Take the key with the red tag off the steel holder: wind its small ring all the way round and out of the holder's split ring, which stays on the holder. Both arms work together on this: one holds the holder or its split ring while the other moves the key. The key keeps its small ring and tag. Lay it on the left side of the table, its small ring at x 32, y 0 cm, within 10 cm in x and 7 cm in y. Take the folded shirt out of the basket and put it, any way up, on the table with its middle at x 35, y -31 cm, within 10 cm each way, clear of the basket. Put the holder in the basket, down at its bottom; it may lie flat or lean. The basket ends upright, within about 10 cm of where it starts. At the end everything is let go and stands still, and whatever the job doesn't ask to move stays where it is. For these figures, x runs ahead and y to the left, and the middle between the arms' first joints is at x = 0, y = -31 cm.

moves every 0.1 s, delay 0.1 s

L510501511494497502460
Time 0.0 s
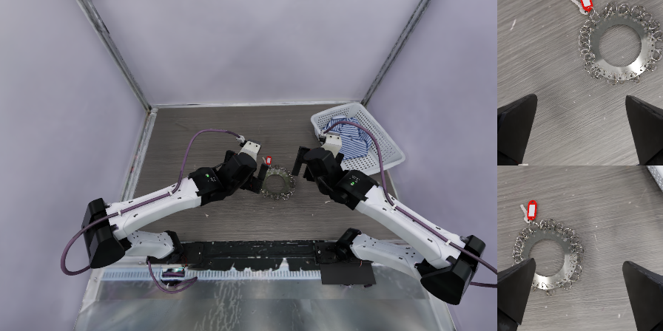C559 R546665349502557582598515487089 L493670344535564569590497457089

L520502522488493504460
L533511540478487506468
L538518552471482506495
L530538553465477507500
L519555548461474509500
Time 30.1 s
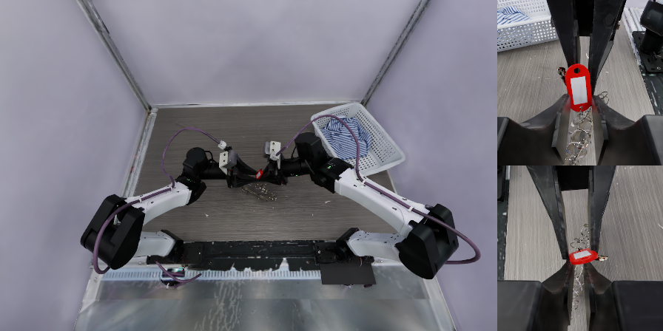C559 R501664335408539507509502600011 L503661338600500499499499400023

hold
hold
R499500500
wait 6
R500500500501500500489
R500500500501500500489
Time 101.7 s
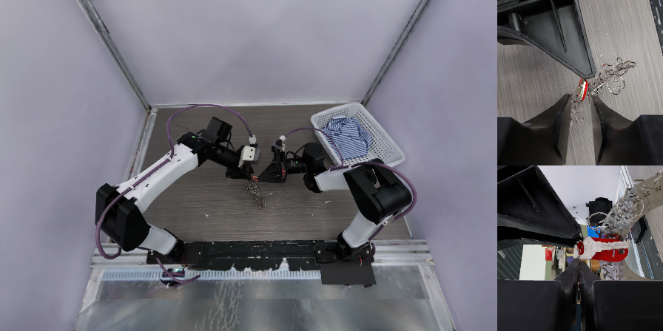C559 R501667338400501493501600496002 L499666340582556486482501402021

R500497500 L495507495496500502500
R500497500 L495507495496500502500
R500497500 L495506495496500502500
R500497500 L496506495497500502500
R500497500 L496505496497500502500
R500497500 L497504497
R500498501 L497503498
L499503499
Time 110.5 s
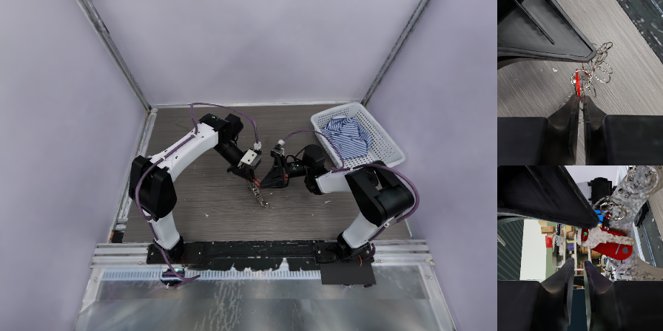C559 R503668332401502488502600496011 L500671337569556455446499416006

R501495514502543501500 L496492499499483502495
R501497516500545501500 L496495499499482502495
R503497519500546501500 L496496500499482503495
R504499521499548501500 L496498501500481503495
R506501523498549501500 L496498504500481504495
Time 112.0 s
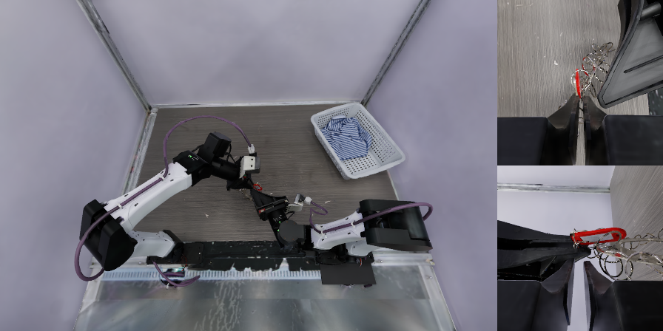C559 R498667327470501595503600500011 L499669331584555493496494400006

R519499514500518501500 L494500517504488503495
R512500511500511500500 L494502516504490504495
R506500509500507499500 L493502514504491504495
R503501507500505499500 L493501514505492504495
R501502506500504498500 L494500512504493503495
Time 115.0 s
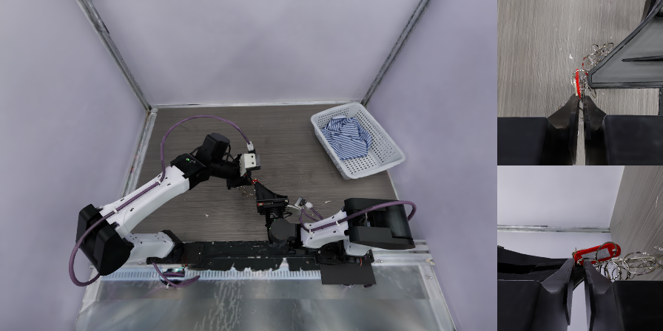C559 R502667333491500600502600500011 L498668335582557506508498400006

hold
hold
R500499500
R500499501
hold
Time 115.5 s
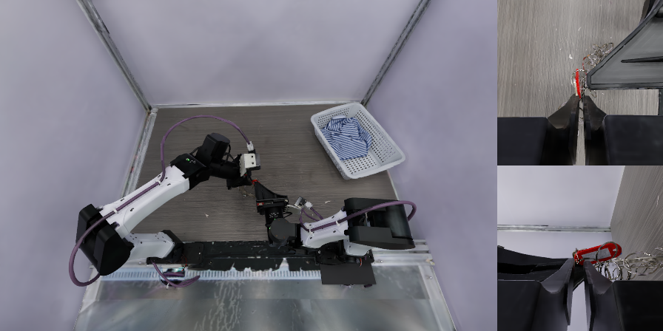C559 R502667333490500600501600500011 L498668335582557505508498400006

hold
hold
hold
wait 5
R500499500500500500489
R500499500500500500489
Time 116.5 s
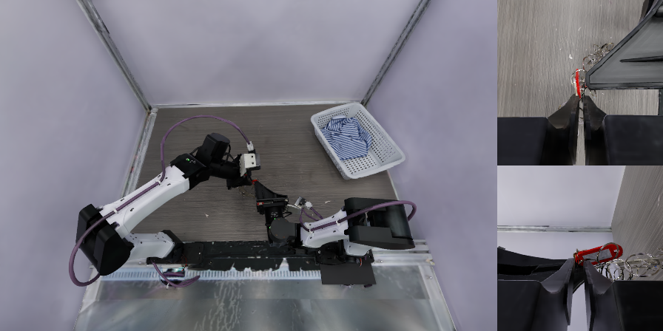C559 R502666333490500600501600500008 L498668335582557505508498400006

R500499500500500500495
R500499500500500500495
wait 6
R501499499500492500496 L500500499500504501495
R501499499500485501496 L500500499500507501495
R501499499500478501496 L501499498500510500495
R501498497500474503496 L500498497499511500495
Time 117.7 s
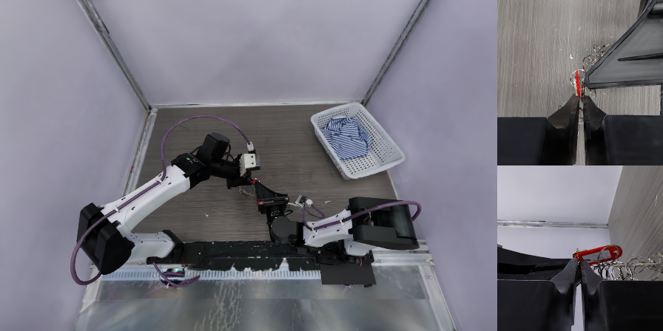C559 R502667334485501599504600499005 L498669336582557504505499400006

R498498495500472504496 L498498495499512501495
R497498494499470504496 L497497494498512502495
R496498492499470504496 L497497493498513502495
R495497491499470504496 L497497492498513501495
R494498489499469504496 L497498490498513501495
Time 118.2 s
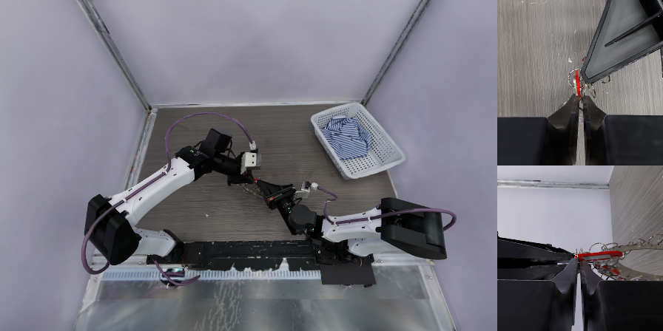C559 R503667336456503590504600499004 L499669337582556495493500400006

R494499488500468504497 L496498489497514501495
R494498487500468504497 L497497488497514501495
R494497485500467504497 L497496487496515501495
R494497483501467504497 L497496485496515500495
R494496482501467504498 L497495484495515500495
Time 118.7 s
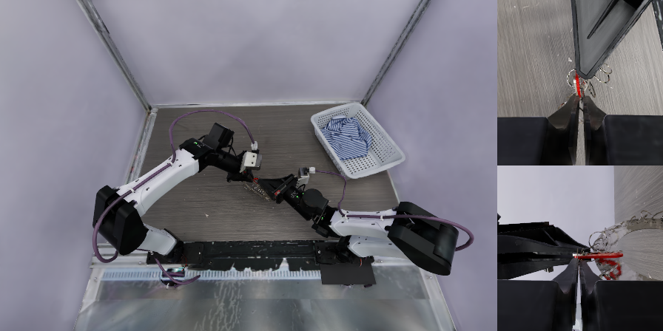C559 R503668337431505572504600497003 L499670338580558486481502402006

R494496482502474503498 L497495484495512500495
R493494483503482503498 L497493485495508500495
R493492485504488503498 L496491487495505499495
R495491489504492503498 L497490490496503499495
R496491492504494503498 L498490492497502499495
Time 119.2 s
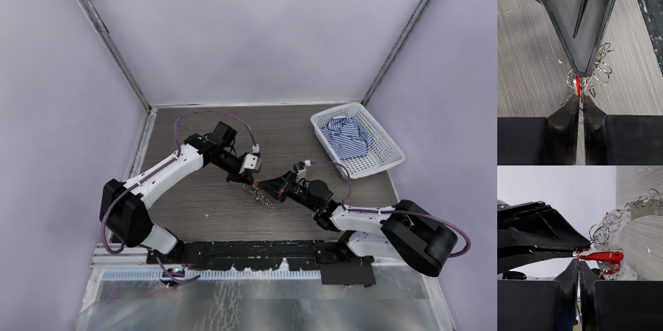C559 R503669335418506556503600494002 L499671335578558476471499404006

R496491493504495503498 L499490494498502499495
R497491495504496503498 L499490496
R498493496504498503498 L500492497
R499495498503499502499 L501494499
R500497499 L502496500
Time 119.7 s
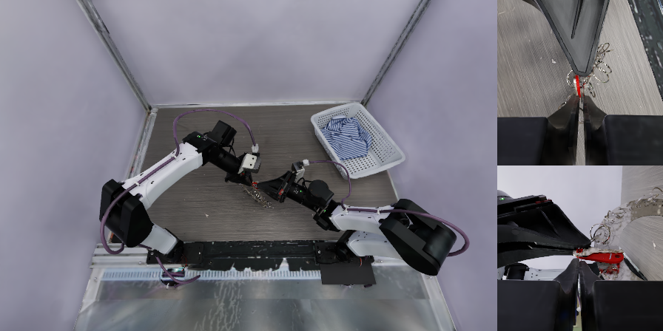C559 R502667333415503553501600496002 L498669334577559474470497405006

R501498500 L502497500
L502498500
L502499500
L502499500
L502499500
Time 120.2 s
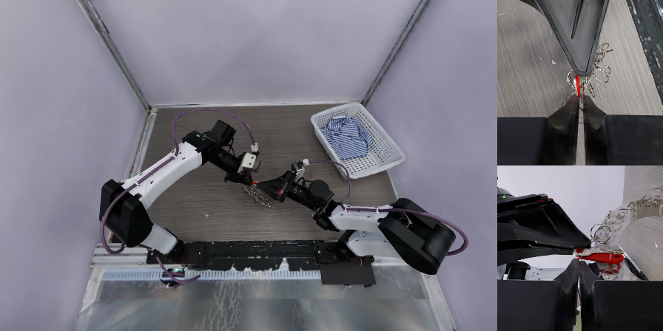C559 R502667333415502552501600497002 L498669334577558474470497405006

hold
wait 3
R501500500500496500499 L501499501501502499495
R501500500500491500499 L501499500501505499495
R501500499499485500499 L501499499501507499495
R500501497499482499499 L500500499500508501495
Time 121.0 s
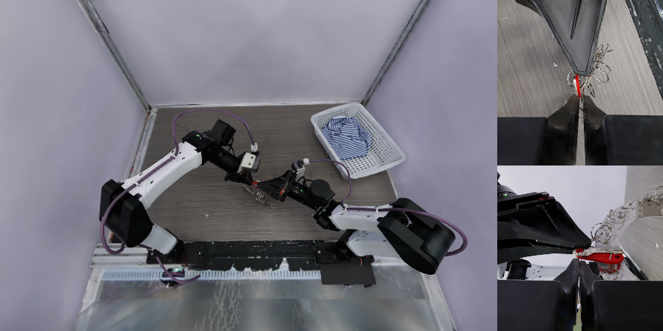C559 R502666333413500550499600499002 L499668334578557473468499405006

R497504495498484498499 L498503496497506502495
R496506492497488498499 L496504494495504503495
R495506492497491497499 L495505492495503503495
R496506494497493497499 L495505493495502503495
R496506496496495497499 L496505495495501503495
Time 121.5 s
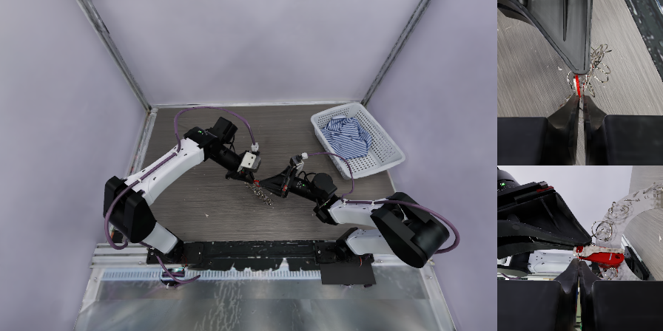C559 R503665334409498541498600501002 L500667334577556470462502407006

R497506497496496497499 L496505497496500503495
R497506498497497497499 L497505498497499503495
R498505499497498498499 L498504499
R499503501 L499502500
R500503501 L499502501
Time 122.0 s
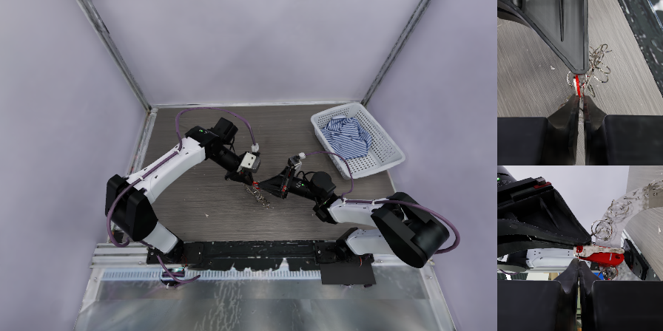C559 R502666332407501537500600498002 L499668333576557467461498408006

R500502501 L499502501
R500502501
R500502501
R500502501
R500502501
R500502501
R500502501
R500502501
R500502501
R500502501
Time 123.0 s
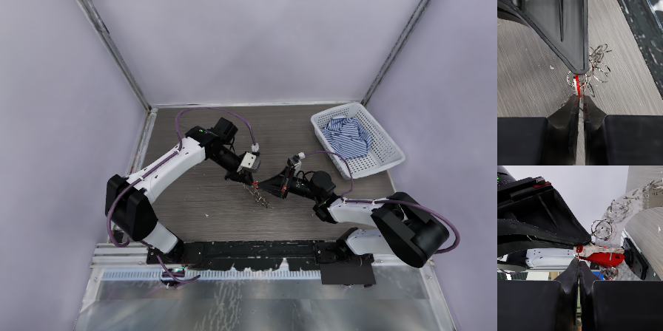C559 R502666332407501536500600498002 L499668333576557467462498408006

R500502501
hold
hold
hold
hold
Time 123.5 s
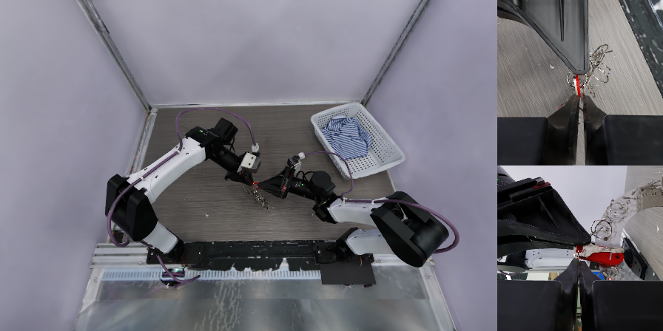C559 R502666333407502537501600497002 L499668333575557468462498408006

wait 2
R500500499500493500499 L500499499500504500495
R501500499500486500499 L500499498500507500495
R501499498500479500499 L500498498500509500495
R501497495501474501499 L502496497499511499495
R501495491502472502499 L502494493498513499495
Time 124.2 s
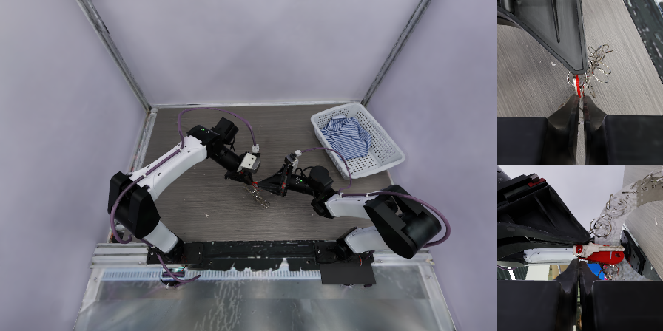C559 R501668334404503528502600495002 L498670335574559466459499409006

R501494488503470502499 L501493490497514499495
R502494487503470502499 L502493488497514498495
R502493486504469502499 L502493487497514498495
R503493487504476502499 L502494488496511498495
R504494488504484502499 L503494489496508498495
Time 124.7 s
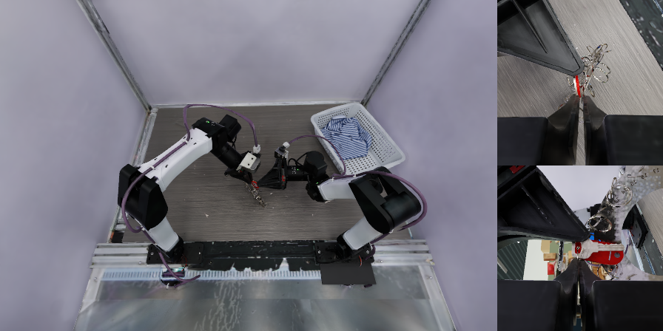C559 R500668334400502499503600493002 L498669335568560459449500414006

R505495490504490502499 L504495490496506497495
R505495491505492502499 L504495491496504497495
R505495491505493502499 L505495492496504498495
R505495492505494502499 L505495493496503498495
R505495493504494502499 L504496494496502498495
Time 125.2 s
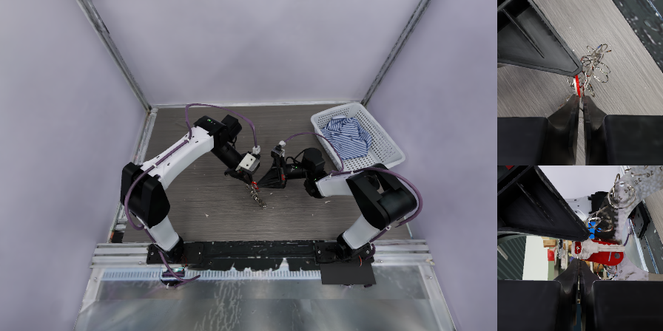C559 R500667333400502492503600494002 L498669334567559456445500417006

R504496494504495502499 L503496495497501498495
R502496497503497502499 L502496497
R501497498503499501499 L501497499
hold
hold
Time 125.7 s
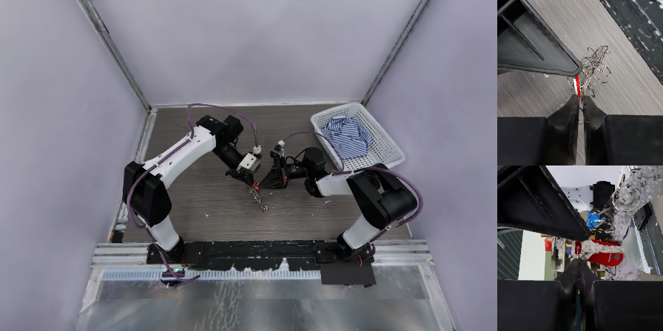C559 R501666331401501487501600497002 L499668332567557452443498418006

hold
hold
hold
R500499501499501500514
R500499501499501500510
R500500501499501500508
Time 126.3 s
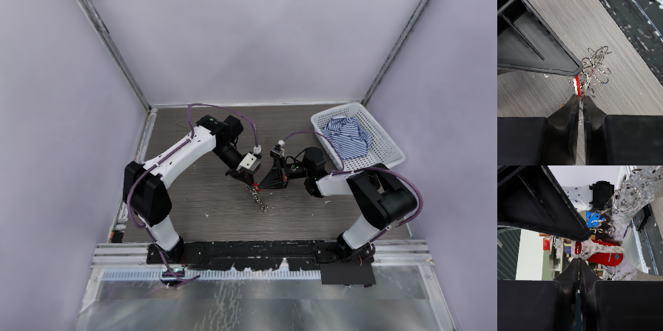C559 R501666331401501486501600498007 L499668332567557452443498418006

R499500504
R499500504499503500500 L499502500
R499500504499503500500 L499502499
R503500504 L499502499
R507500504 L499502499
R509500502499513500500 L498502499
R510500500499524500500 L498502499
